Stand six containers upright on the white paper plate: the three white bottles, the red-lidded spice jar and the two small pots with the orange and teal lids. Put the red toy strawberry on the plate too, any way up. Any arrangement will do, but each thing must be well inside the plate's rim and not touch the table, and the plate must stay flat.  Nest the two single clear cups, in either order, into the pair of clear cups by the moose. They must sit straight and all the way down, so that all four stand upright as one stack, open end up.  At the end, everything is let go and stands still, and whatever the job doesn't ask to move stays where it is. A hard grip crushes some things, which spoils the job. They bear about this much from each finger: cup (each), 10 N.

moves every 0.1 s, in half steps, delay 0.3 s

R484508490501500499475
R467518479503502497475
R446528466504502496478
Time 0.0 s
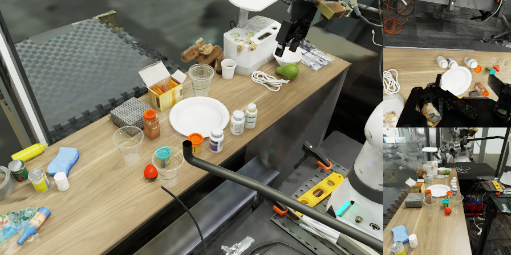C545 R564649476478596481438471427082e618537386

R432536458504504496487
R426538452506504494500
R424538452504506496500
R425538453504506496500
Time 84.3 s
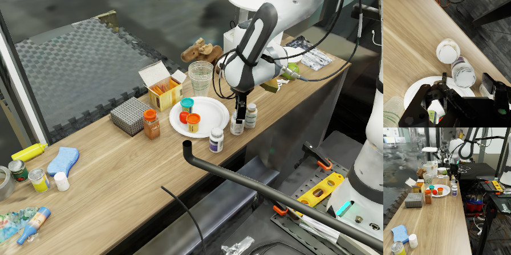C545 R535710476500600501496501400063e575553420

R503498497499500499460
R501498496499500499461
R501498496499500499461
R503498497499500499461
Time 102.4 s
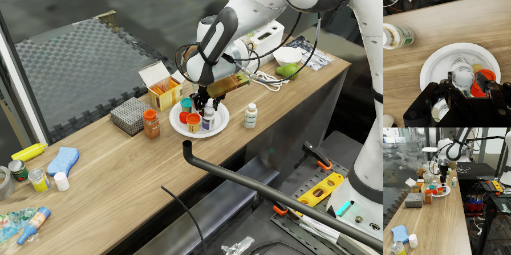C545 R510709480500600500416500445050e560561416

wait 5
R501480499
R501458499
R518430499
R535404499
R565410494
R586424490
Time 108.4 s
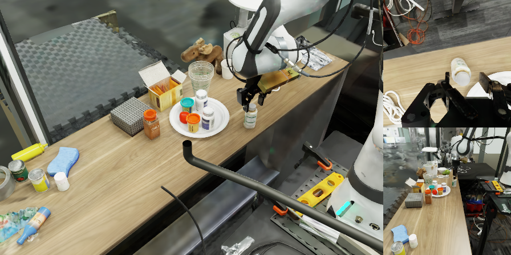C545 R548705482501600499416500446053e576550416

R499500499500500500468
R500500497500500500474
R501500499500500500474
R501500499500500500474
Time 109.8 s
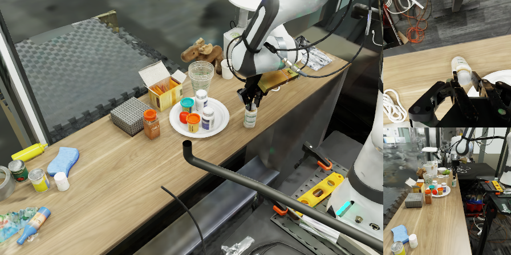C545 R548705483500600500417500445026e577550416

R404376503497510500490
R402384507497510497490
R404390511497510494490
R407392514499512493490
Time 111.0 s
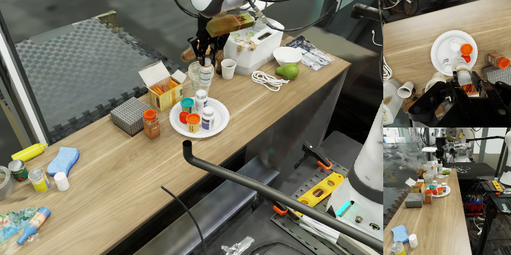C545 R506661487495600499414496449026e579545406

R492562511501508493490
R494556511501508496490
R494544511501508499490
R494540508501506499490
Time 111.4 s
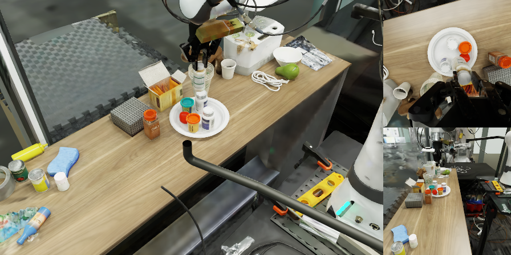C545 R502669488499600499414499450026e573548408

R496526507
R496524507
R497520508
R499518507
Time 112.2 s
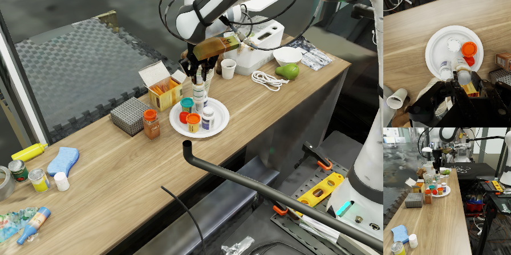C545 R502682489500600499413500451026e566553412

R499512507
R497506506
R497500506
R497494506
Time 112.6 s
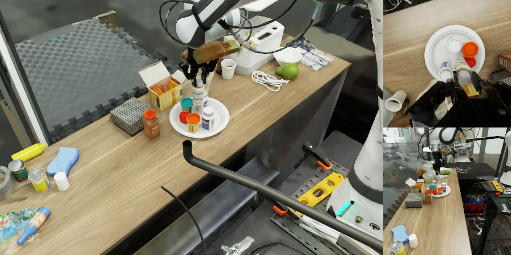C545 R502685489500600500412500452026e565555412

R497492506
R499492507
R500492506
R500494503
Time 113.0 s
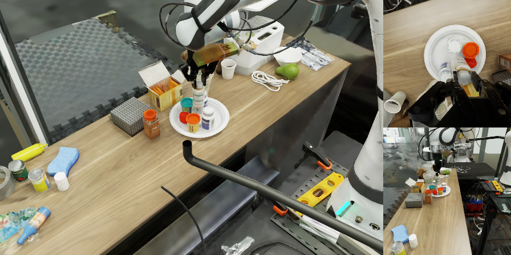C545 R502686489501600500412500452026e564555413

hold
hold
R501498496
R503500497
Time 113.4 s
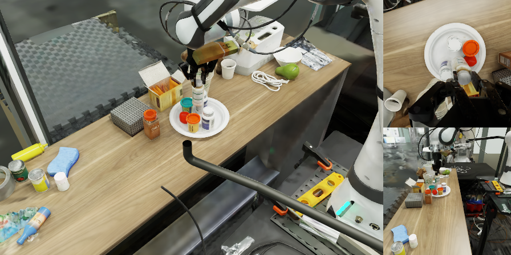C545 R501686490500600500412500452026e565555413

R503500497
R503498497
hold
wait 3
R497518506
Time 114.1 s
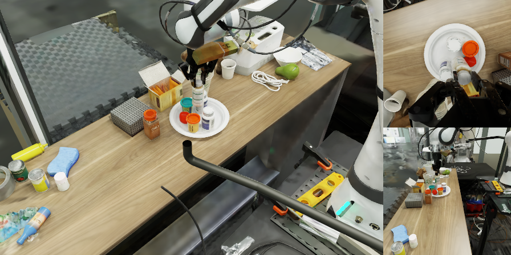C545 R501686489500600500412500452026e564555413

R492536511
R492558511
R492576511
R490588513
R489592511
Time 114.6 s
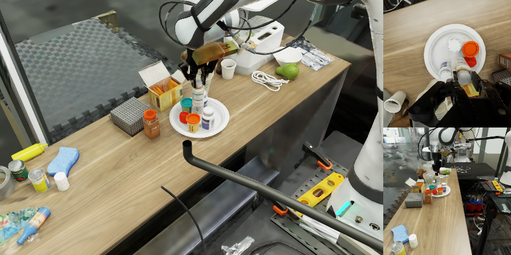C545 R501687489501600499412500452026e564556414

R493584507
R497572503
R496546504
R494526506503500506490
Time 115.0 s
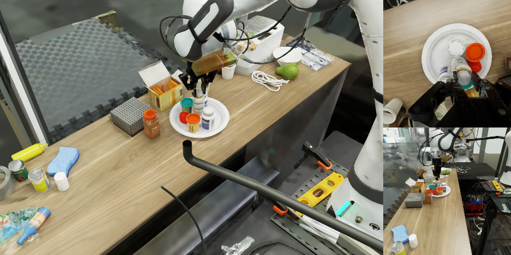C545 R502698489502600498412501453026e560561417

R493512507503500506490
R493506510503498506490
R494506508503498506490
R493506507503498506490
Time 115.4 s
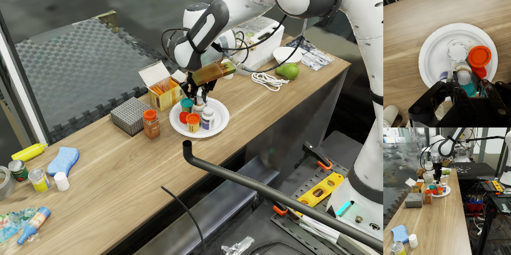C545 R502704489503600498412501453026e557564418

R496506504503498503515
R499506501501500501515
R500506500501500501515
R501504499500500500508
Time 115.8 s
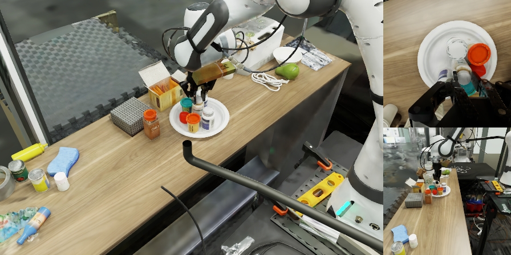C545 R501704489501600499412500453026e557564419

R501502499
R503502497
hold
hold
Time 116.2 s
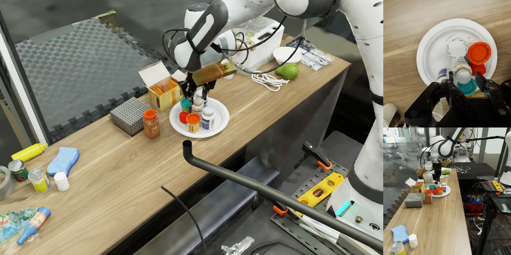C545 R501705490500600500412500453041e557565419

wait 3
R500480497
R500458497
R480440489
R465424479
R448432467500500497526
R438446460500502497526
R434466459500504494524
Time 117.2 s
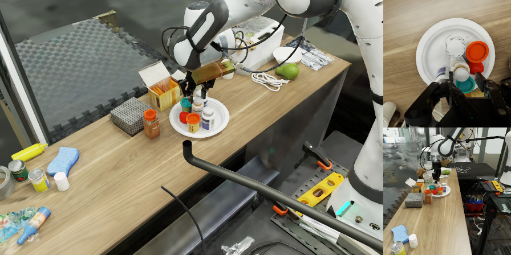C545 R499702490499600500412499452041e557564418

R432482460500504494515
R431492465501504493506
R429500469501504493500
R426506472501504493500
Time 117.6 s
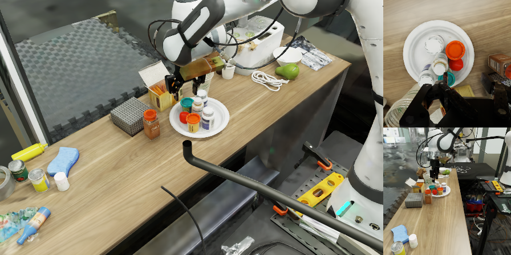C545 R489695483497600499413497451064e557562414

R425510473501506493500
R428510476503506492500
R435508480503504492500
R443506486503504492500
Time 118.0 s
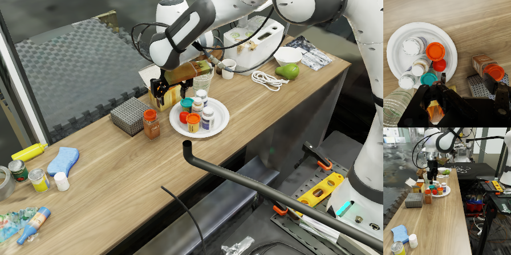C545 R478695476497600498413496451068e553564411

R462504496503504494500
R469502500503506494500
R476502501503506494500
R476500499501504493500
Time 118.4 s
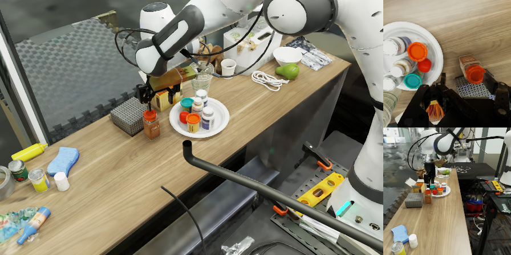C545 R469696471497600498413497451068e549567410

R477500497501504493500
R477500497501504493500
R479500499503504494500
R480500497503504494500
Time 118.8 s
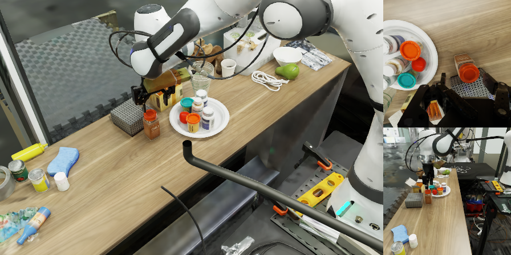C545 R465697470497600498413497451068e547569409

R484500499504504493500
R489500500504506493500
R493498504503506492500
R497498506501504493500
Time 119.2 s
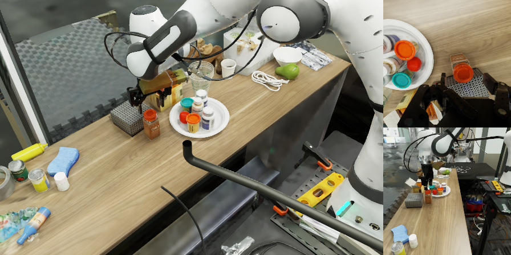C545 R462697469497600498413497451068e546570409

R499496510503504494500
R501496510503504494500
R501496510503504494500
R500498508503504494500
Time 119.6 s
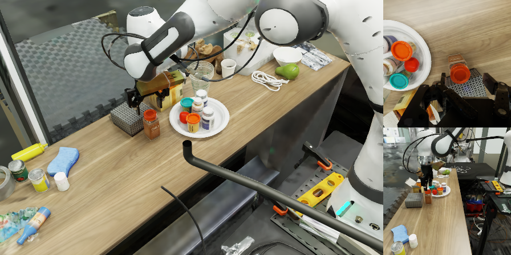C545 R461697468498600498413497451068e546571409

R500498508
R500500506
hold
hold
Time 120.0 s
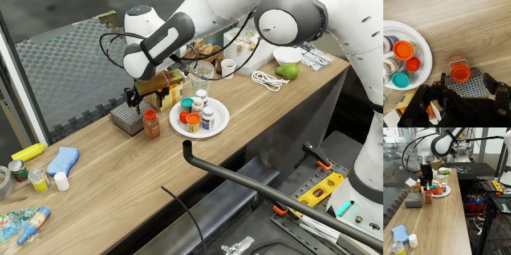C545 R461697468499600499412499452068e545571409

hold
hold
hold
R497516503
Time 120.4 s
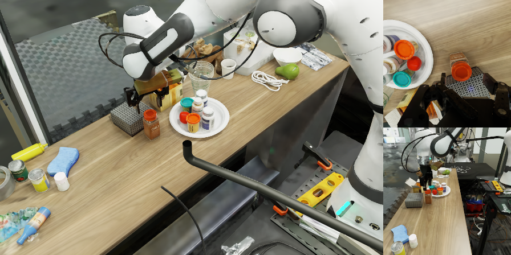C545 R461697469500600500412500453068e545572409

R493534504
R497546503
R500554500
R499540501
R493524501
R490508501
R487500501500500506500
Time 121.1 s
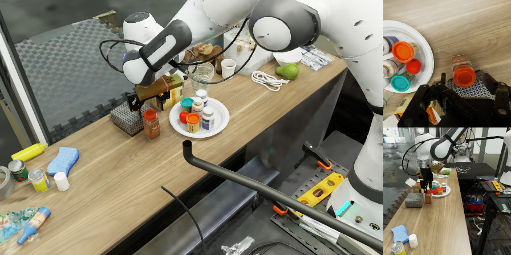C545 R462702469503600499412502452068e543575410

R489498500500500506500
R490500501500500506500
R493502499500500506460
R494504497499500504460
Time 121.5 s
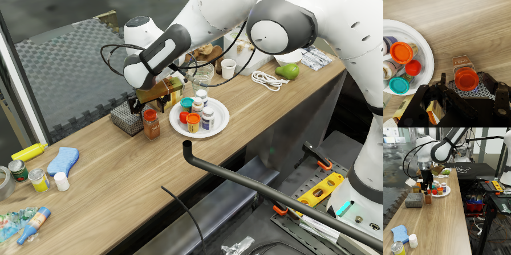C545 R462704469503600500412502452068e543576410

R499504496497500503460
R501504496497500503460
R503502497499500501460
R503502497499500501460
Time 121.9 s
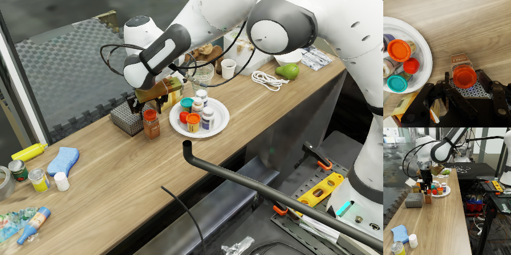C545 R461704470501600500412501452051e543576410

R503502497499498501460
R503502497500498500460
R503502497
R503502497
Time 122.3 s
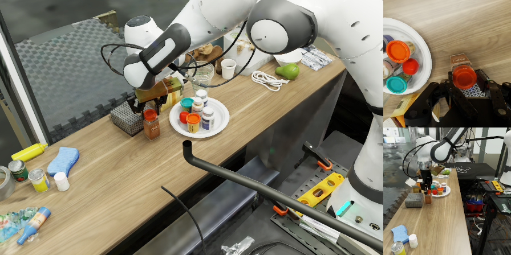C545 R461704470500600500412500453044e543576410

R503502497
R503502497
R503480497
R503458497
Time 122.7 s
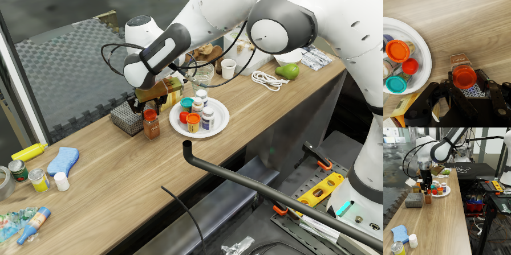C545 R461704470500600500412500453044e543576410

R503418497
R503378497
R511346500
R523328503499498496490
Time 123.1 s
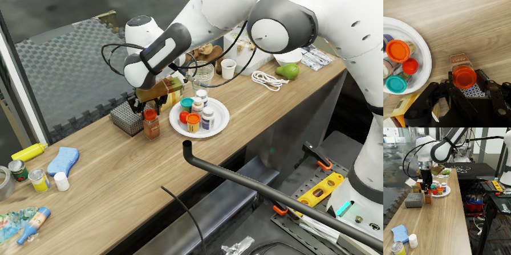C545 R461704470500600500412500452044e543575410

R549348513500492494490
R572376521501488493490
R592414530501484493490
R600438533501482493490
